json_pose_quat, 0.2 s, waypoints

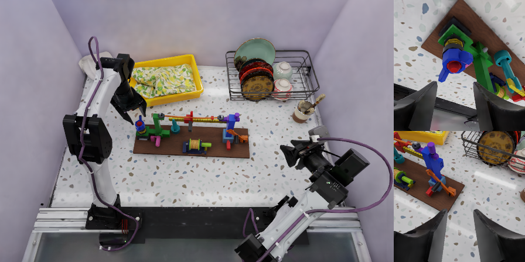R 194 -294 245, 88 42 -22, 44 -90 1, 36. L 355 236 153, 0 -1 -100, 64 -77 1, 50. Camera -159 8 966, 49 -1 -87, 0 -100 1
{"right": {"position": [0.194, -0.294, 0.245], "rotation": [0.135, -0.759, -0.179, -0.611], "gripper": 0.036}, "left": {"position": [0.355, 0.236, 0.153], "rotation": [0.005, 0.940, 0.342, -0.002], "gripper": 0.050}}

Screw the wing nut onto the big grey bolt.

{"left": {"position": [0.356, 0.235, 0.145], "rotation": [0.002, 0.938, 0.348, 0.002], "gripper": 0.051}}
